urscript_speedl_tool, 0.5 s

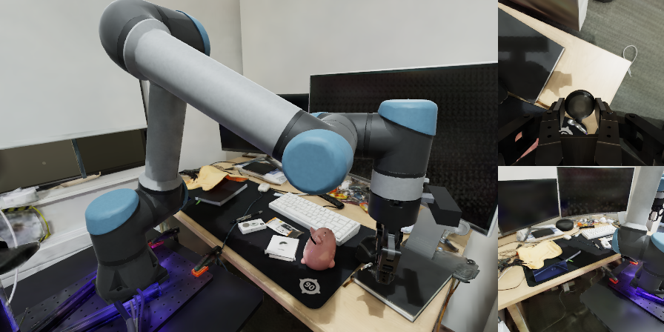R 239 340 369, 1 100 -1, -42 0 -91, 36. Camera 487, -1 33 94, 100 4 0

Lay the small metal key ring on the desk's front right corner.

speedl(in_tool([0.004, -0.001, 0.184, 0.00, 0.00, 0.00]), a=5)
rq_move(254)
